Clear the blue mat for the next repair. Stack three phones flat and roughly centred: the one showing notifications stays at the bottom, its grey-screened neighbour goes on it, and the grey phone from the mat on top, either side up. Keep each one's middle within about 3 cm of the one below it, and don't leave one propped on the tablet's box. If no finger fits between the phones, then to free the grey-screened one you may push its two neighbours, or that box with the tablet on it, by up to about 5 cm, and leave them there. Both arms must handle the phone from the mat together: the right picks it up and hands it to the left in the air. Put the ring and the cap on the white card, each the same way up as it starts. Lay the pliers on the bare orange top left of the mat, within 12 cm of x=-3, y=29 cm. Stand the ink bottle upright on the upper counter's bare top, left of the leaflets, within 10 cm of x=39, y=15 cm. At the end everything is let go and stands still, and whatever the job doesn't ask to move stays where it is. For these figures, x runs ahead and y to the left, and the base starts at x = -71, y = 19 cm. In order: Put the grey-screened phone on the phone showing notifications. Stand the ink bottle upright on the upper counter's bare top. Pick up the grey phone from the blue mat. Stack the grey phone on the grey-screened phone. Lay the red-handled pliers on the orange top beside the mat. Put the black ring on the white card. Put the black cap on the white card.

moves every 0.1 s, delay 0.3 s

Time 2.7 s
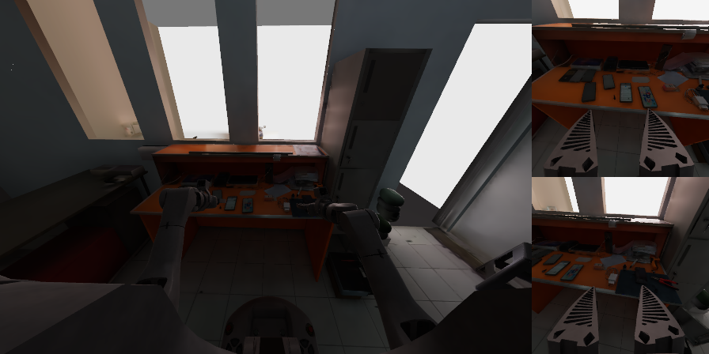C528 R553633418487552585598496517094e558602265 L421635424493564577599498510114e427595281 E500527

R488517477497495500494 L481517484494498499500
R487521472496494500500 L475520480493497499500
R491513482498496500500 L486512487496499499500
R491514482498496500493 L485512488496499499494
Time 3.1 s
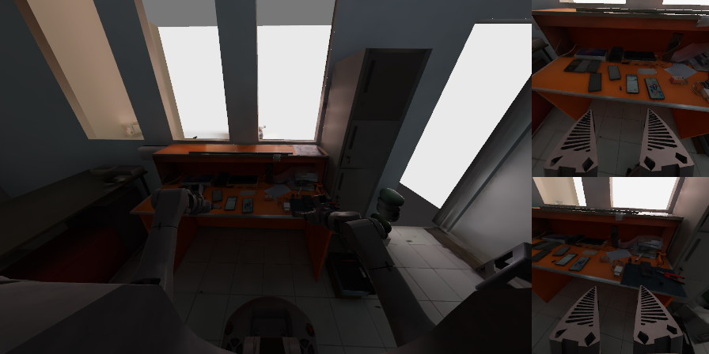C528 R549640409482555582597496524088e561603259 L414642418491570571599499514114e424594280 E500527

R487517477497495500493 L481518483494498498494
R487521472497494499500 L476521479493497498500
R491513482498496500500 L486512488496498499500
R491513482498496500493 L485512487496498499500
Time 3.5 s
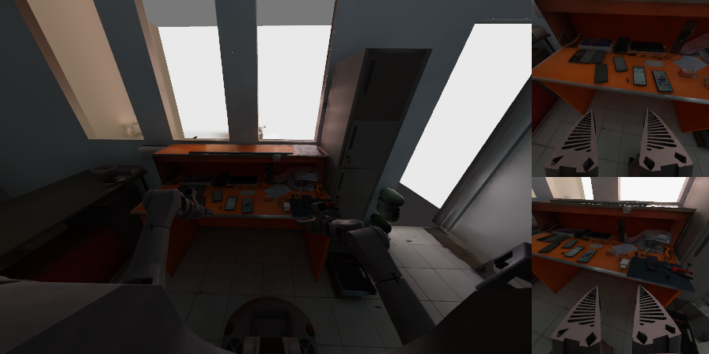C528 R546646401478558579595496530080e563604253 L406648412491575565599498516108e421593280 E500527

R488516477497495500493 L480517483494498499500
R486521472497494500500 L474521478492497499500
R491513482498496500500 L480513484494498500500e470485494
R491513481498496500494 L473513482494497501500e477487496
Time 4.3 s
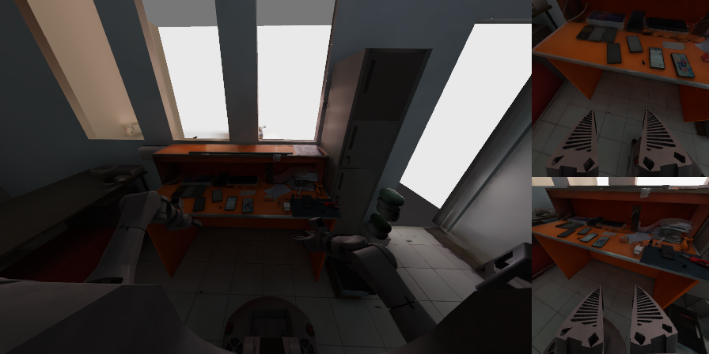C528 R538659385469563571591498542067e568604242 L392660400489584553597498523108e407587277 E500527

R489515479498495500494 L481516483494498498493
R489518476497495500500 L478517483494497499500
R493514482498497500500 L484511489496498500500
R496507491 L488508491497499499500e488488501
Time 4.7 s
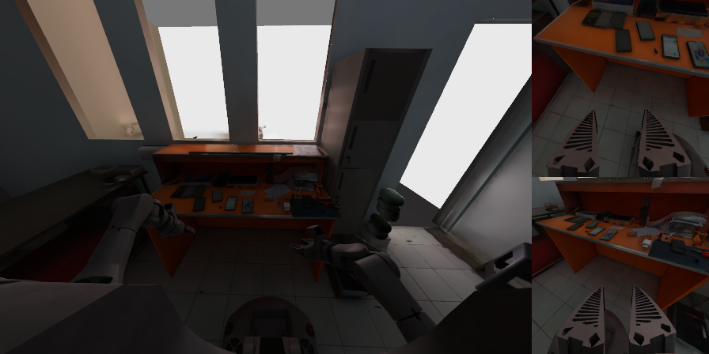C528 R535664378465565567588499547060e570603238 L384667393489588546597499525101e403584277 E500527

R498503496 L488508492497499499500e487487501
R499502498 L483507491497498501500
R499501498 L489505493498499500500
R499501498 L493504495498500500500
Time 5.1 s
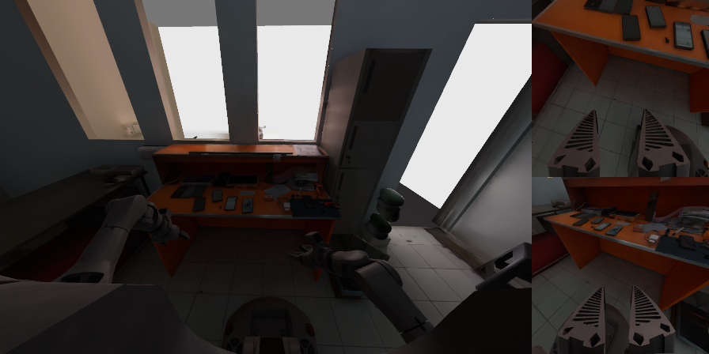C528 R533667374463566565587500549060e571602236 L378672389489591541596499528101e399580278 E500527

L495503497
L496502498499499500500
L495503497e491490501
L495503496e490488500
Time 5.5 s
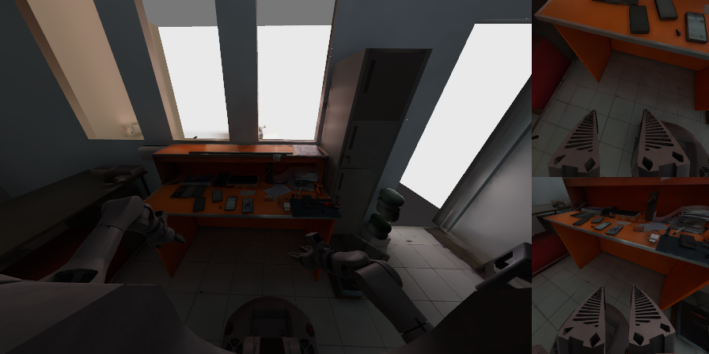C528 R533668373463566565587500549060e571602235 L375674386488592538596501528101e396577278 E500527

L487502494498499501500
L493503495
hold
hold
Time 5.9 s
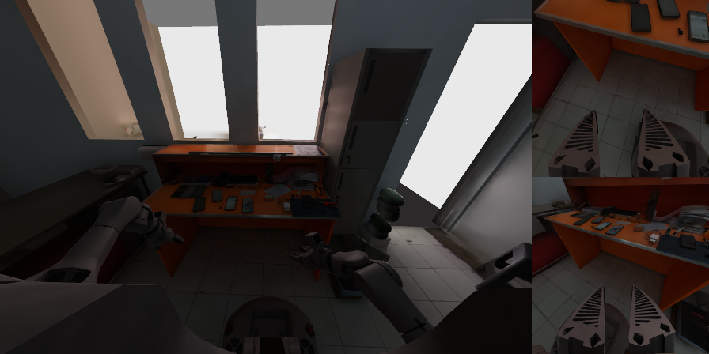C528 R533668373463566565587500549060e571602235 L373675385488592536596501529101e394575279 E500527

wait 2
B505499500
B510499500
B514498500
B518497500
B520496500
B521496500
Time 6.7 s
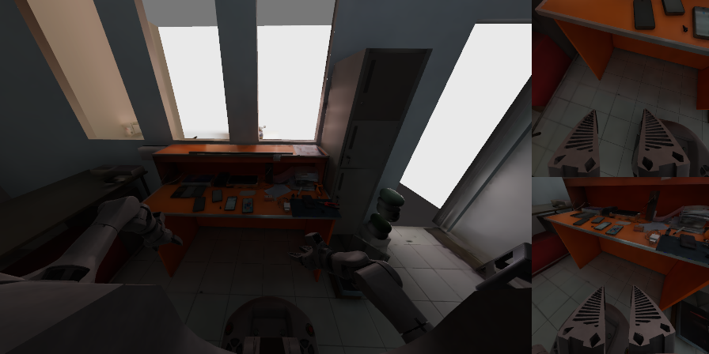C528 R533668374463566565587500549060e572602236 L372675385488593536596501529101e394574280 E500527

B522496500
B522496500
B522496500
B522495500
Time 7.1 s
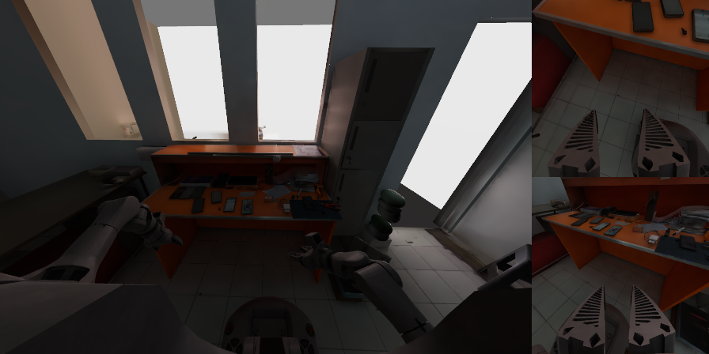C528 R536667373463566565587500550060e576602235 L376674383488593536595501530101e398573278 E500527

B522495500
B522495500
B522495500
B522496500
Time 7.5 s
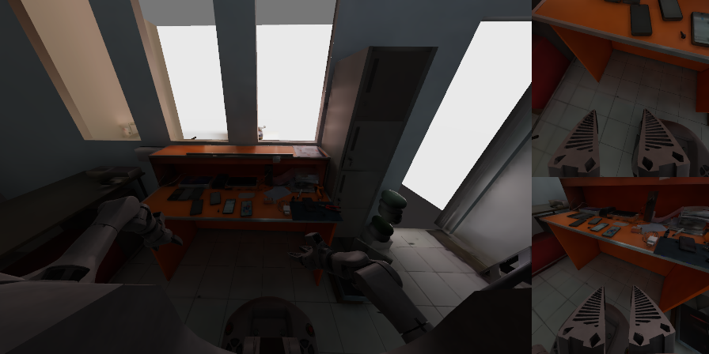C527 R536666373463566565587500549060e575601235 L376673384488593536596501529101e397572279 E500527

B522496500
B522496500
B522496500
B522496500
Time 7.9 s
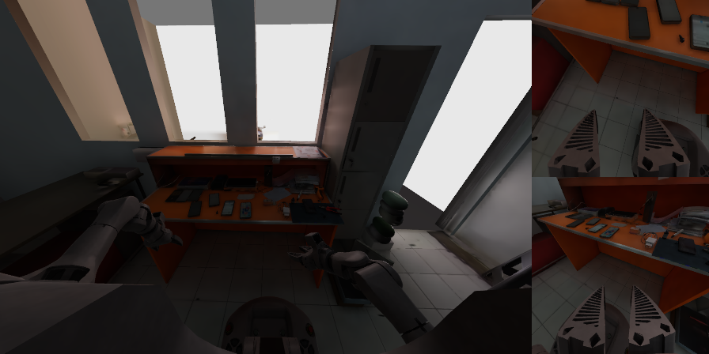C528 R537668373463566565587500550060e576603235 L376676383488593536595501530101e398574278 E500527

B521495500
B521495500
B521495500
B522496500
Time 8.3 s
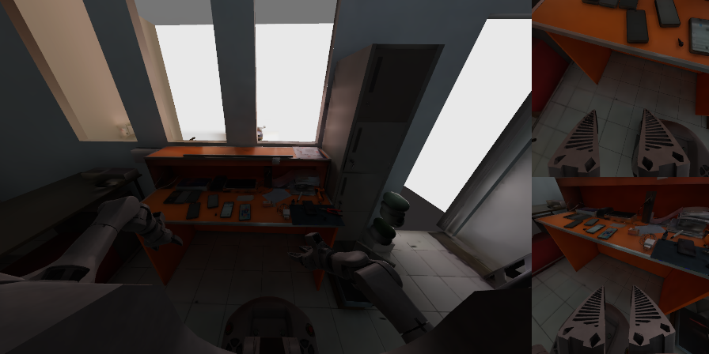C527 R539671373463566565587500550060e579606236 L379678384488593536595501530101e401577278 E500527

B522496500
B522496500
B522496500
B522495500
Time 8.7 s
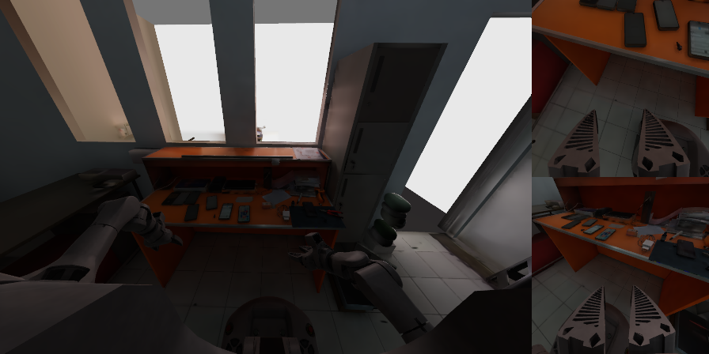C527 R538665374463566565587500549060e576599236 L377672386488593536596501529101e399571280 E500527

B522495500
B522495500
B522496500
B522496500
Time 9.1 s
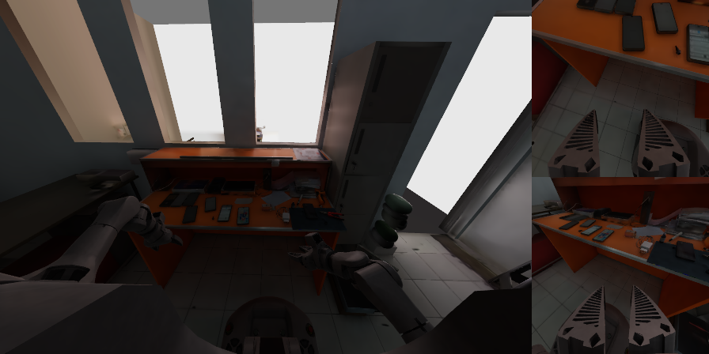C527 R541667374463566565587500550060e580602236 L381674385488593536596501530101e402573279 E500527

B522496500
B522496500
B521495500
B521495500
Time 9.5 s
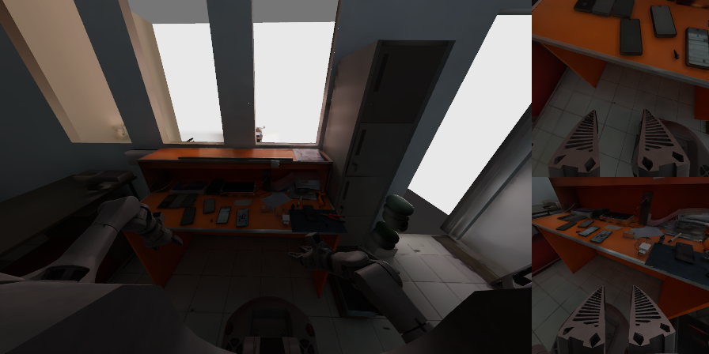C527 R537663373463566565587500549060e575598235 L377670385488593536596501529101e398569279 E500527

B521495500
B522496500
B522496500
B522496500
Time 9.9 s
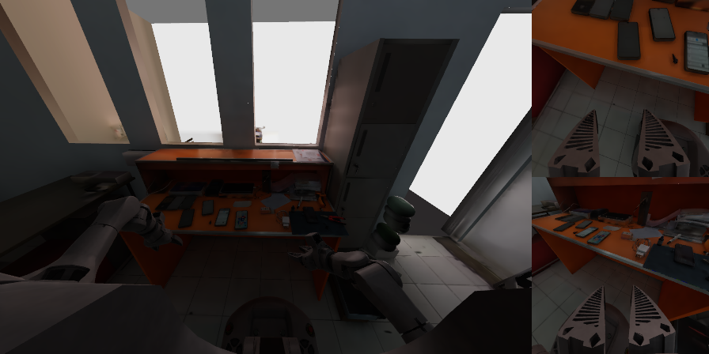C527 R538670375463566565587500549060e577605237 L378677386488593536596501529101e399576280 E500527

B522496500
B522496500
B522495500
B522495500
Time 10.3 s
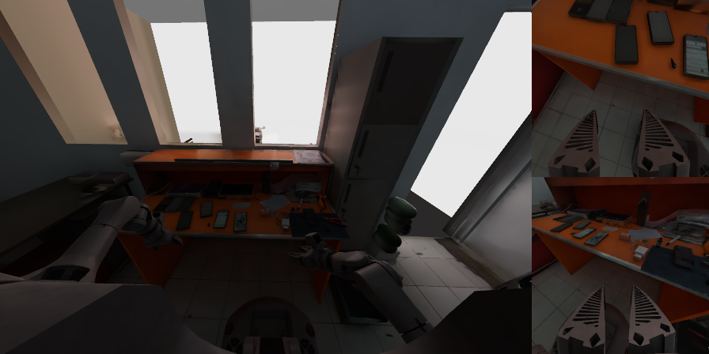C528 R534663369463566565587500549060e572598232 L374671381488593536596501529101e395569276 E500527

B522495500
B522496500
B522496500
B522496500
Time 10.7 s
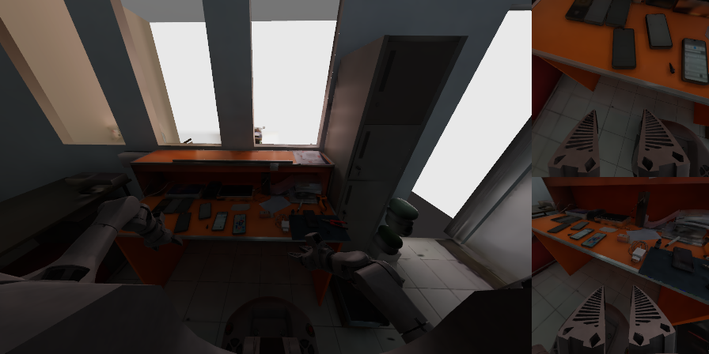C528 R538665373463566565587500550060e578600236 L378673383488593536595501530101e400571278 E500527

B521496500
B521495500
B521495500
B522495500
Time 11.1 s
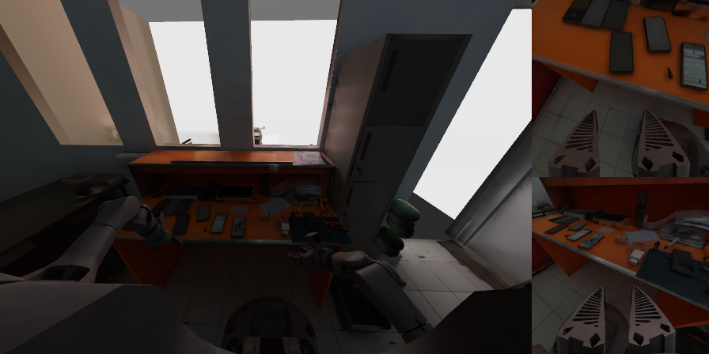C528 R538663371463566565587500550060e577598233 L377670382488593536595501530101e399569277 E500527

B522496500
B522496500
B522496500
B522496500
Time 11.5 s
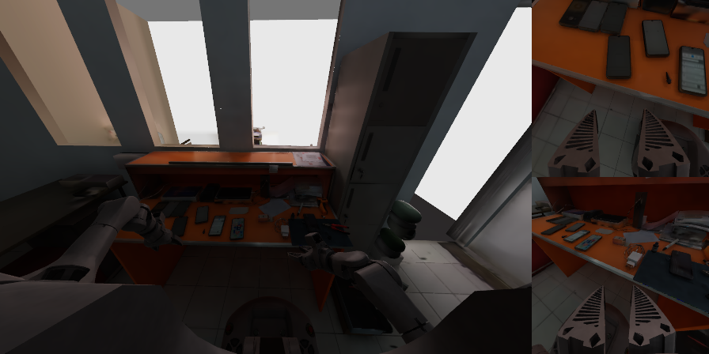C527 R537666374463566565587500549060e575601236 L376673386488593536596501529101e397572281 E500527

B522495500
B522495500
B522495500
B522496500
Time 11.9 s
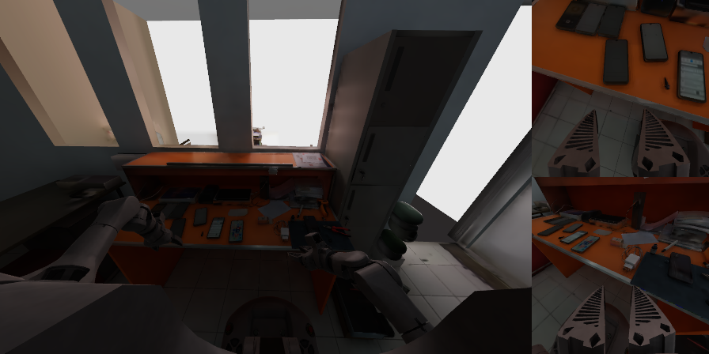C528 R537668371463566565587500550060e576603233 L377676382488593536596501530101e398574277 E500527

B522496500
B521496500
B521496500
B521495500
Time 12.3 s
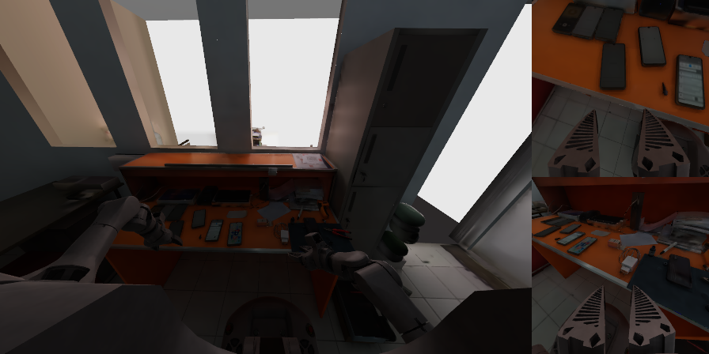C527 R535666377463566565587500549060e573601239 L375673389488593536596501529101e396572283 E500527

B522495500
B522495500
B522496500
B522496500
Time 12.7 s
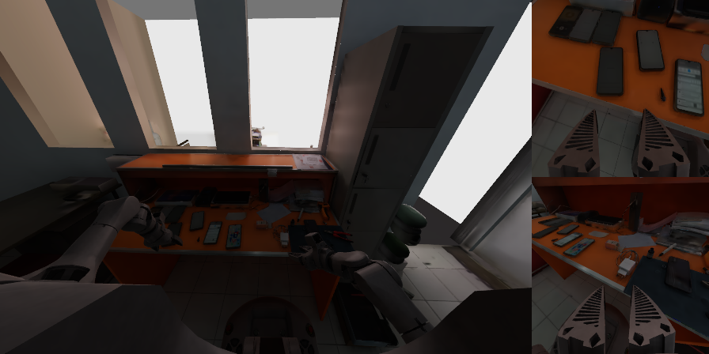C527 R542664371463566565587500549060e580599233 L381672382488593536596501529101e403570277 E500527

B522496500
B522496500
B522495500
B522495500
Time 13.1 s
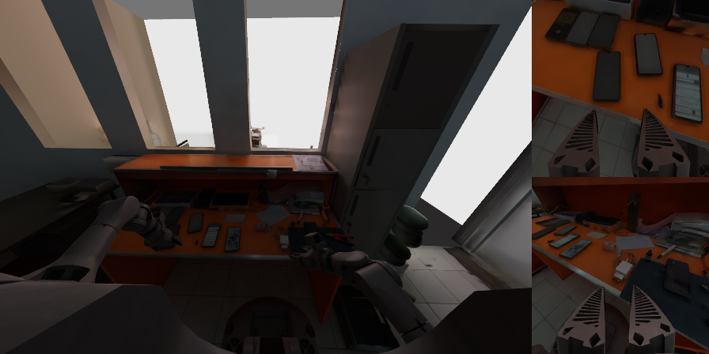C528 R536668373462566565586500551060e577602236 L375675382488593536595501531101e398574277 E500527

B522495500
B522496500
B522496500
B522496500
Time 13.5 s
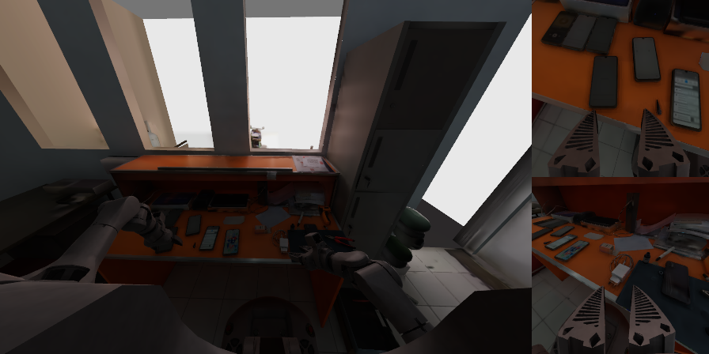C527 R536663374463566565587500549060e575598236 L376671386488593536596501529101e397569280 E500527

B521496500
B521495500
B521495500
B522495500
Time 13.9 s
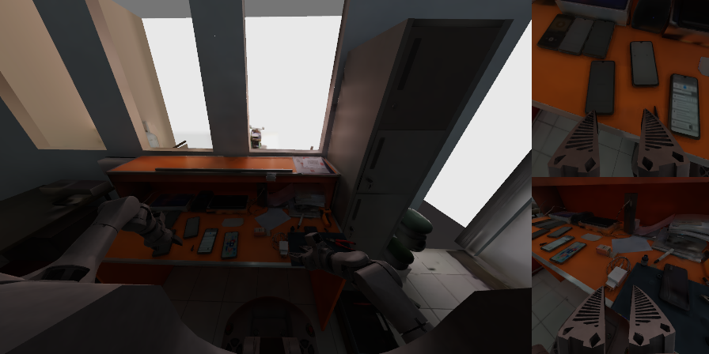C528 R539665373462566565586500550060e580600235 L379672382488593536595501530101e401571277 E500527

B522496500
B522496500
B522496500
B522496500
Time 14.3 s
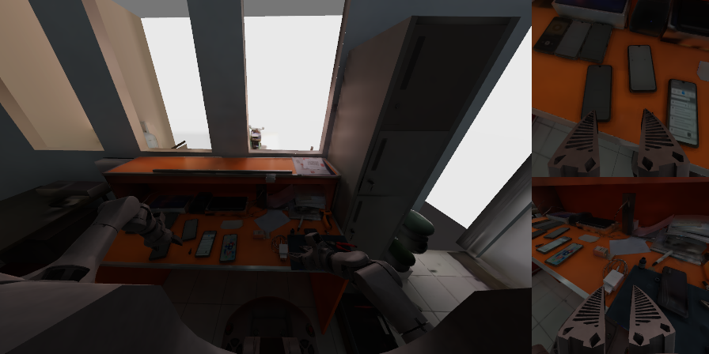C527 R536667372463566565587500549060e575602234 L376675384488593536596501529101e397573278 E500527

B522495500
B522495500
B522495500
B522496500
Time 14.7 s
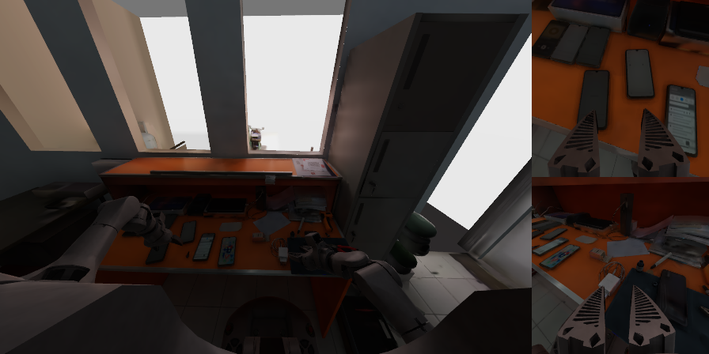C528 R533667369464566566588500548060e569602231 L373675384489593536596501527101e392573278 E500527

B522496500
B521496500
B521496500
B521495500
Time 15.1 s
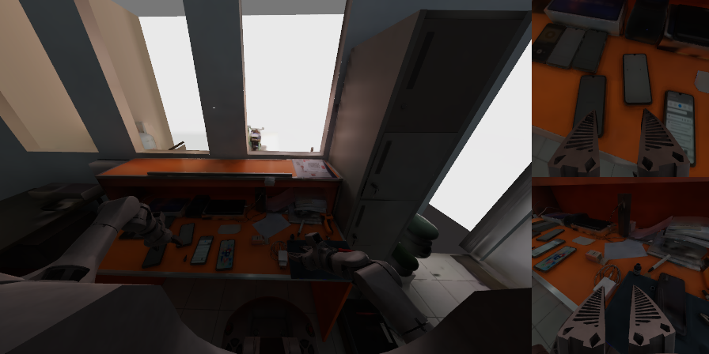C527 R534666374463566565587500549060e573601236 L374673386488593536596501529101e395572280 E500527

B522495500
B522495500
B522496500
B522496500
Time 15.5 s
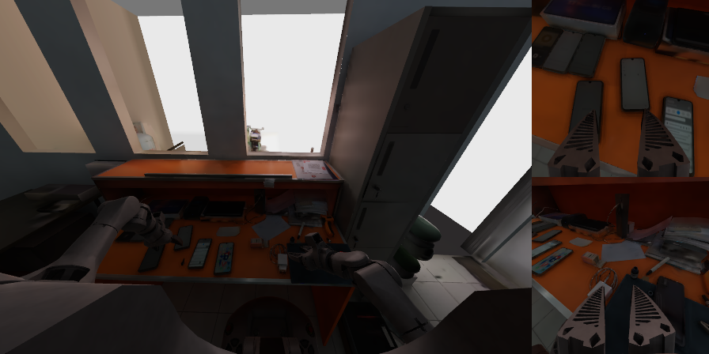C528 R536667374463566565587500549060e575601236 L376674386488593536596501529101e397573280 E500527

B522496500
B522496500
B522495500
B522495500
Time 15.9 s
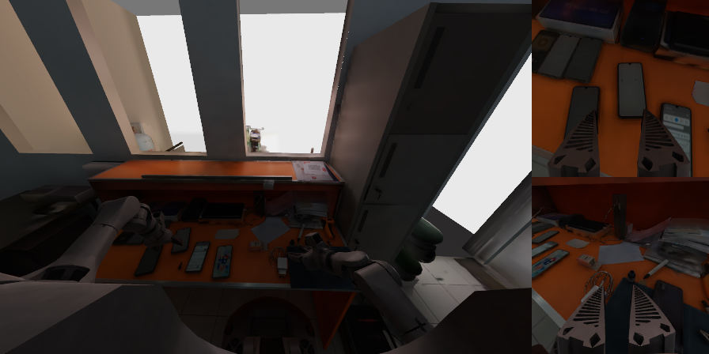C528 R536666373463566565587500549060e574601235 L375674385488593536596501529101e397572279 E500527

B522495500
B522496500
B522496500
B521496500
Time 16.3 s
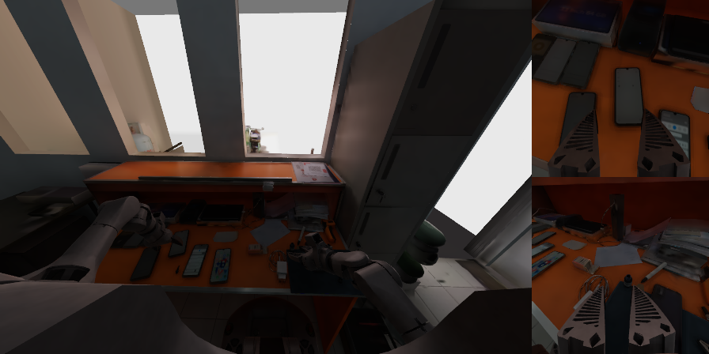C528 R536670374463566565587500549060e574605236 L376678386488593536596501529101e397576280 E500527

B521496500
B521496500
B522495500
B517496500
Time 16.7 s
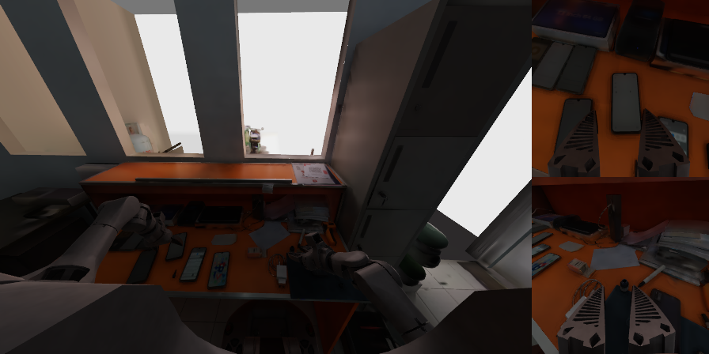C527 R533665372464566566588500548060e570600234 L373672386489593536596501528101e393571280 E500527

B512497500
B508498500
hold
hold
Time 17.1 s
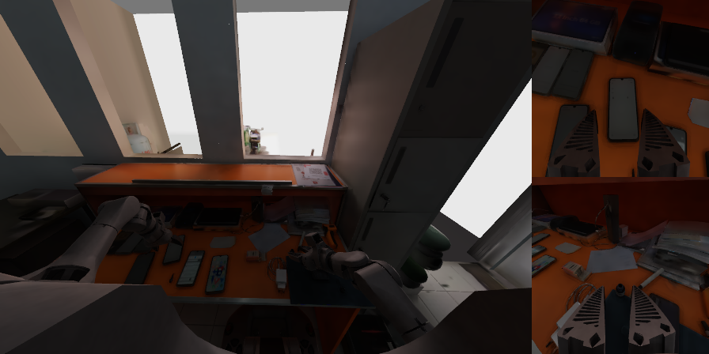C528 R537667373462566564586500551060e579602235 L377674381487593535595501531101e400573275 E500527

hold
hold
hold
R500501501 L501502500
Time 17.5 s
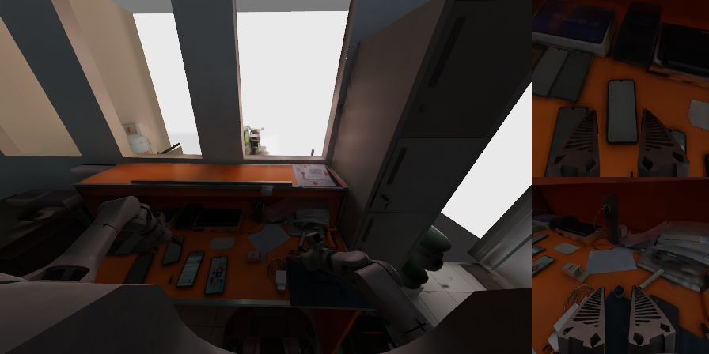C528 R537667372462566564586500551060e579602235 L377674380487593535595501531101e400573275 E500527

R499502502 L502504499
R499503503 L502506499
R499502502 L502505499
R499502502 L502506499
R498503503 L502507498e495494498
R499503503 L501507498e494493498
R499504504 L493505497
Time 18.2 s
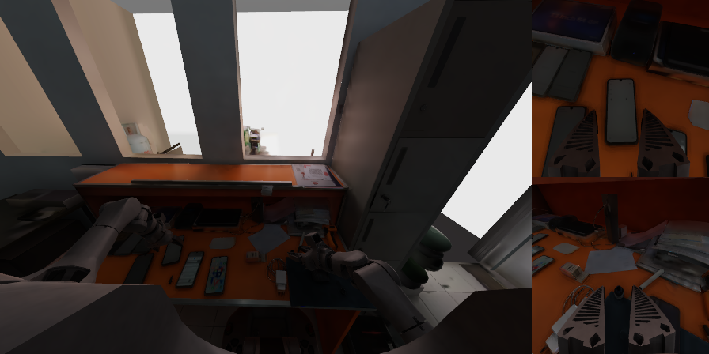C528 R537668373461566564586500551060e578602236 L377676380488593536595501531101e400573275 E500527

R499504504 L498506498
R500504503 L501507498
R500504503 L502507498
R500505503 L502508499e496495499
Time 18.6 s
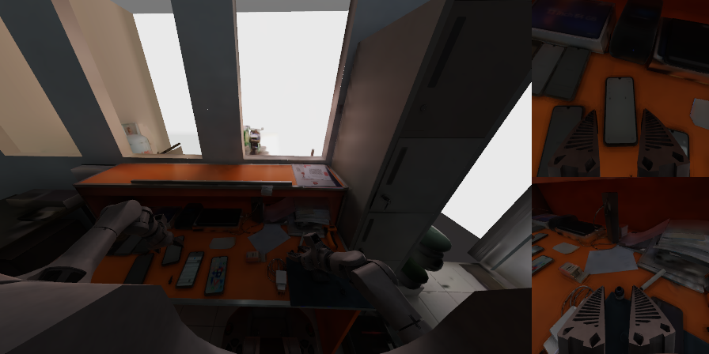C528 R536669374461566564586500551060e578602237 L378678379487593536595501531101e399572275 E500527

R500505503 L502508499e496494500
R500505502 L493504499
R500505502 L497504500
R500505502 L500505500
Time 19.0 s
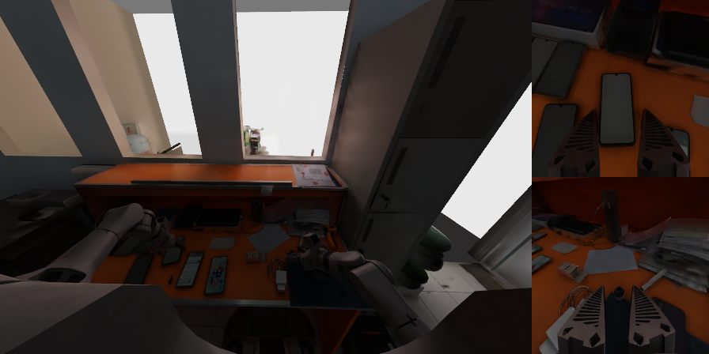C528 R535671374461566564586500551060e577602237 L379682379488593535595500531101e399571275 E500527

R501503502 L500504500
L500503500
L499502501
L500502501e497495501
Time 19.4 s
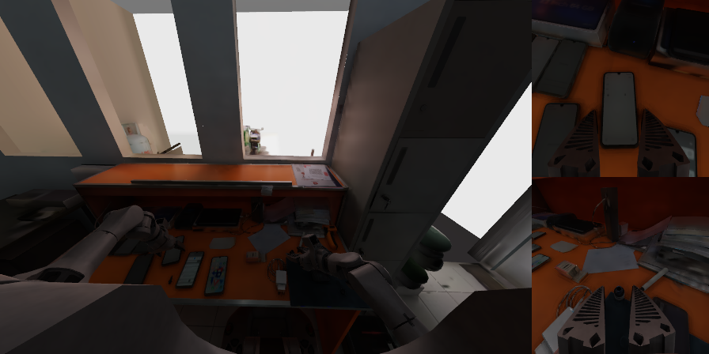C528 R535672375461566564586500551060e577602238 L379683379488593535595500531101e398570275 E500527

L500502501e496494501
R500500500 L500500500
hold
hold
